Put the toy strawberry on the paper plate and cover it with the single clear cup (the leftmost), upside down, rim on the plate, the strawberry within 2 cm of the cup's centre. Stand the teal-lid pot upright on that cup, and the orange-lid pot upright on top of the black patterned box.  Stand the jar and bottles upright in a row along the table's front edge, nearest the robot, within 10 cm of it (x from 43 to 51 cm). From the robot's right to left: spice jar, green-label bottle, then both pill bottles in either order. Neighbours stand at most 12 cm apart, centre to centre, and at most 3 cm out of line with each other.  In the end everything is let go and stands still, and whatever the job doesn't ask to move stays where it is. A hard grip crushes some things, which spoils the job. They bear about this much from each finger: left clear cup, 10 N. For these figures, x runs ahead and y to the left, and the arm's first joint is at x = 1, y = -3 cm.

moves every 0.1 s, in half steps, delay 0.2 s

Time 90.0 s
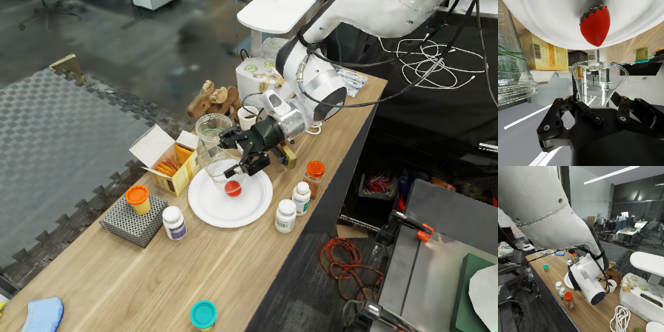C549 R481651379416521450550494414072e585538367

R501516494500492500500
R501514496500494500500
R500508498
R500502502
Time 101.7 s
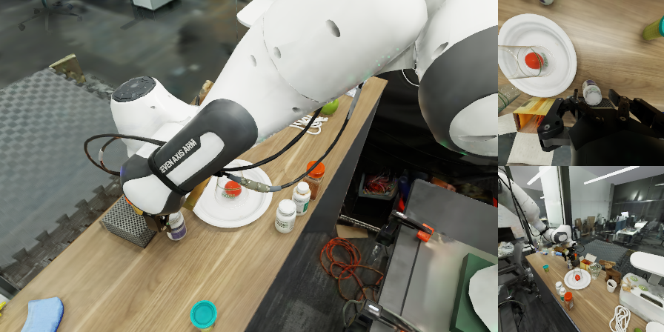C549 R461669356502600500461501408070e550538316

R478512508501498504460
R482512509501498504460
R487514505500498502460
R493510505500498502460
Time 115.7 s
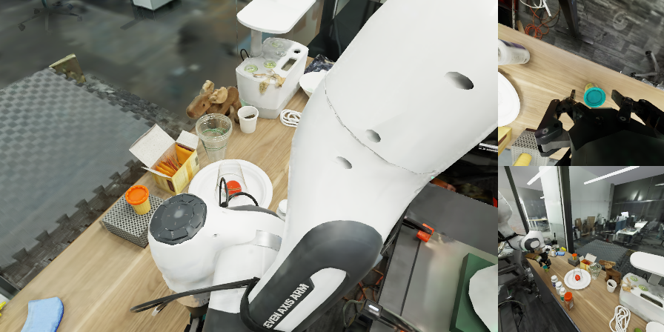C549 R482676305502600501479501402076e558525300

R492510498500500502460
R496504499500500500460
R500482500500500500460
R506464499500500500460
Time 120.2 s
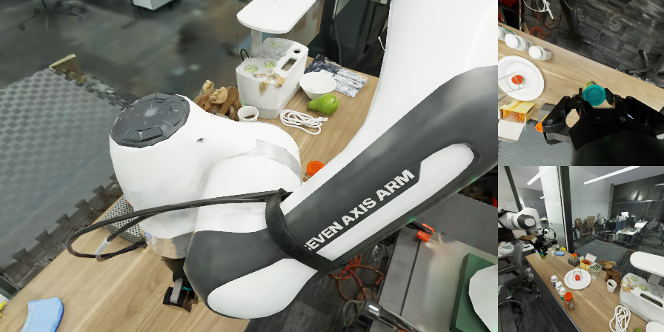C549 R481640308500600501479501402051e578508303

R526492661
R529492657
R527492648
R523490646
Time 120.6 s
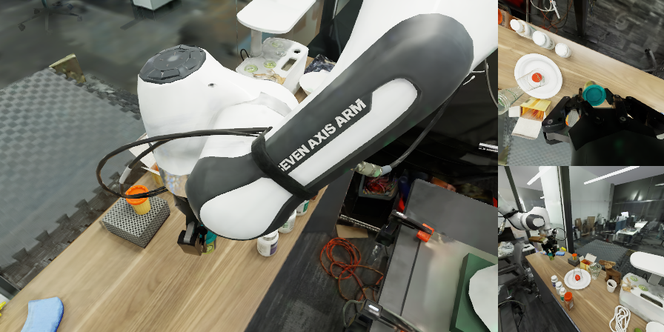C549 R483640331500600502479502402051e578508308

R522492643
R519494645
R519496645495500497490
R517500646495500497490
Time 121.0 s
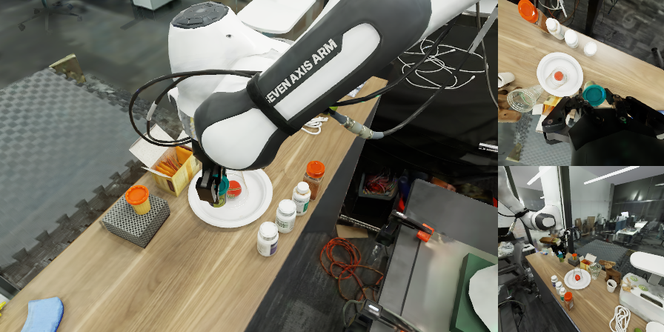C549 R487638355499600503479503402051e578508315

R515504646495500497490
R508530608494498499490
R502554570494498499490e462540545
R497566526494498499490
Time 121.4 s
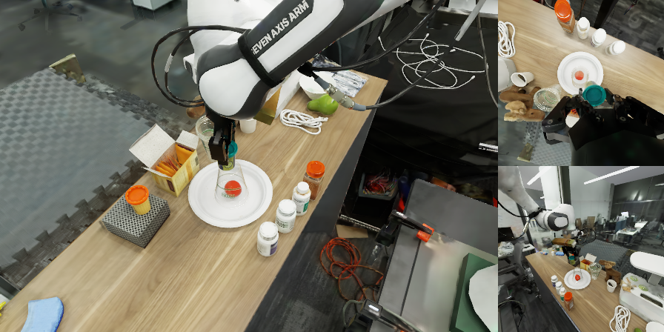C549 R490638379500600503478503402051e576511321

R489566502494498499490
R487544493
R485522493
R487506495495500505490
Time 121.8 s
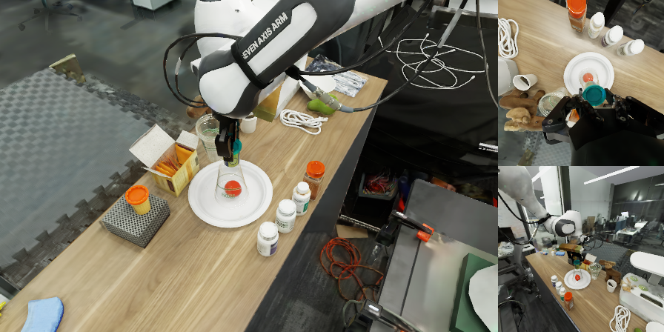C549 R492647385502600502479503402051e571516326

R490496498495500505490
R493494496495500505490
R495496497495500505490
R495500495
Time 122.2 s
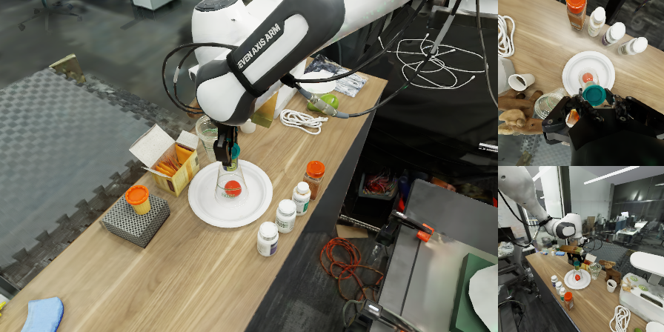C549 R491649385502600502479502402051e570517327

R499504496
R498506498
R500510498
R500510498500500500522
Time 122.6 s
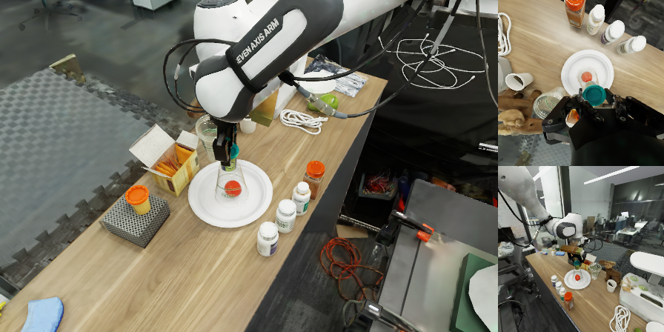C549 R490649385500600500479500402051e570517327

R500510498500500500522
R500508498500500500522
R500506498500500500515
R500506498500500500507
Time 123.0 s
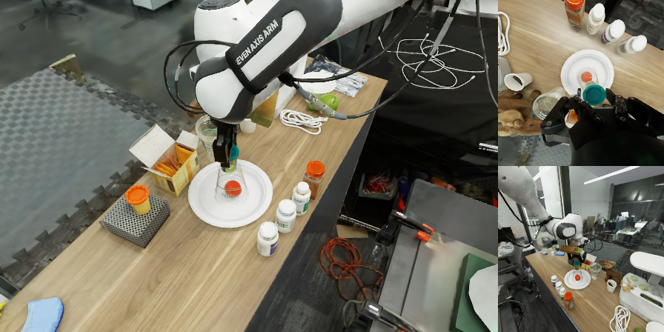C549 R490650385500600500479500402061e570518327

R500506498
R500506498
R502504498
R502504500
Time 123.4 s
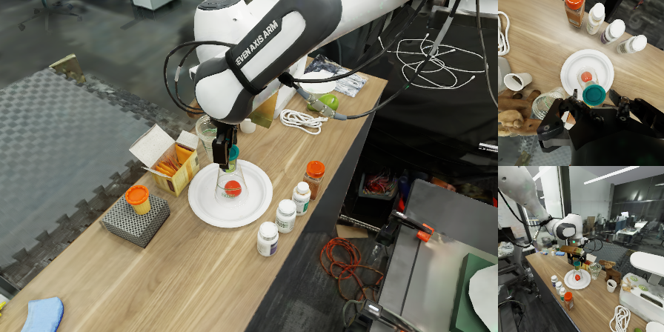C549 R490650385500600500479500402072e570518327

R502502500
hold
hold
hold
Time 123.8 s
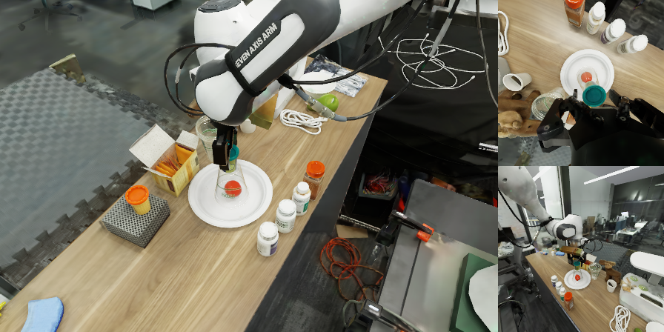C549 R490651385500600500479500402072e569518327

R500480500
R500460500
R502424498
R505390497
R523370488500500498511
R540362482501500496511
R555386472501502494509
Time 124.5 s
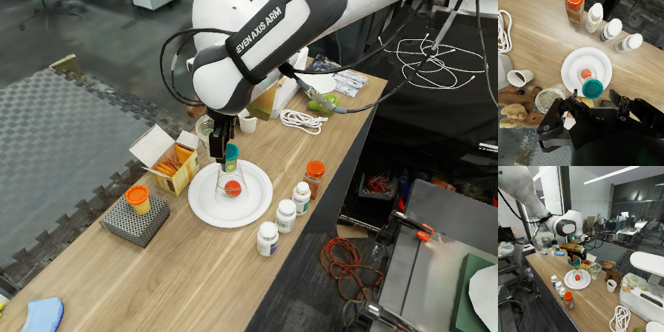C549 R488643385498600500479499402073e572515326

R566418465502504492500
R562454468502504492500
R550480476502504492500
R538492483502504492500
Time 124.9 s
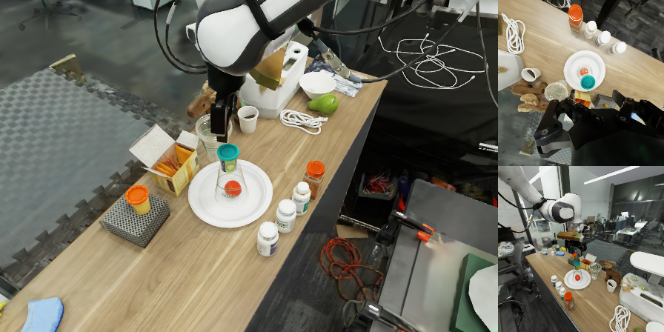C549 R491627383497600500481499402083e581509324

R531496488502504492500
R526494491501504494500
R524492493503504495500
R520490492503504495500
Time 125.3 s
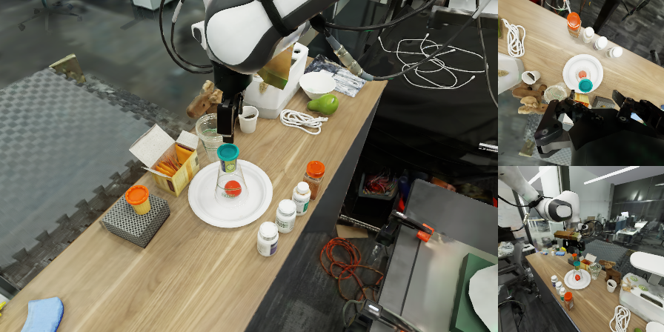C549 R494626381498600499481499402083e584507322

R516492493
R509494496
R504498499
hold
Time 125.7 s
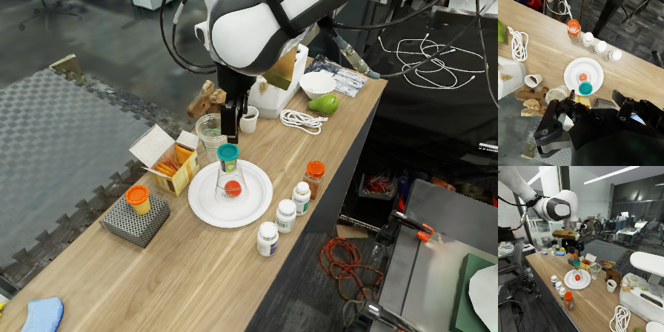C549 R496625381500600501479501402083e585506321

hold
R498502502
R496502501
R496502501
R496502501
R496502501
R496502501
R496502501
R496502501
R495502503
R497502504
R497502504
R497502504
R497502504
R495500503
R495500503
R495498503
hold
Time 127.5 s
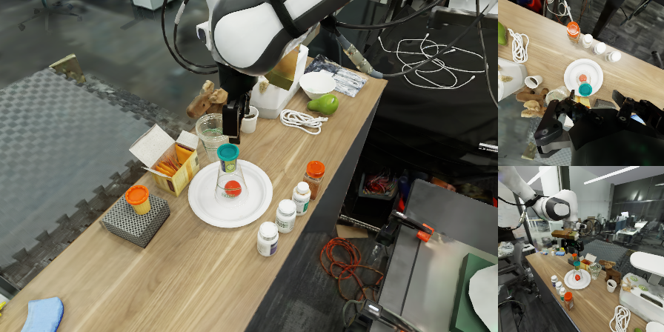C549 R497625380501600501479501402083e585506321

hold
hold
hold
hold
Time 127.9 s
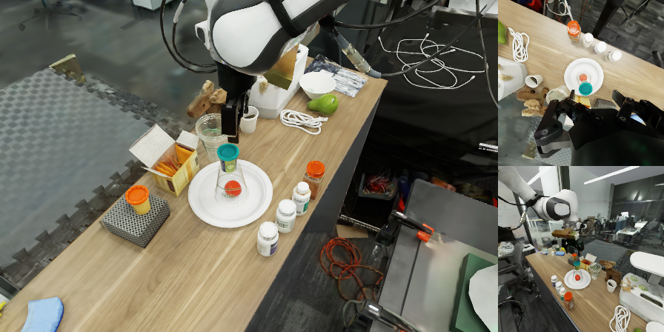C549 R497625381500600501479501402083e585506321

hold
hold
hold
hold
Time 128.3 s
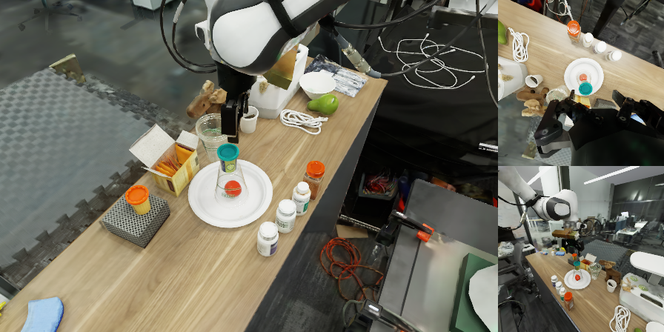C549 R497625381500600501479501402083e585506321

hold
hold
hold
hold
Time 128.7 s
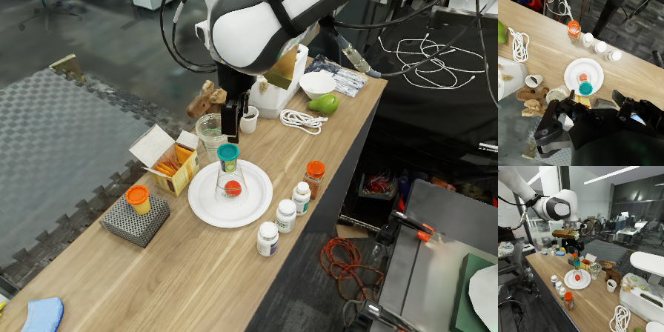C549 R497625381500600501479501402083e585506321

hold
hold
hold
hold
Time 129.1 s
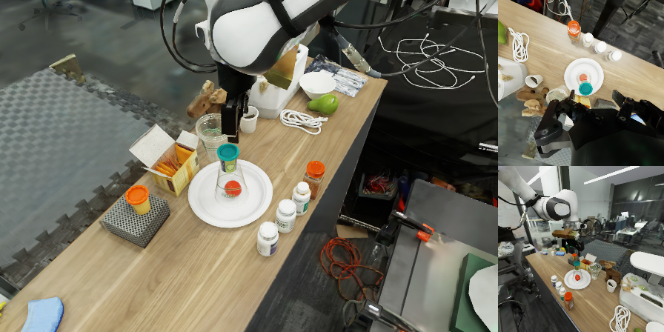C549 R497625381500600501479501402083e585506321

done
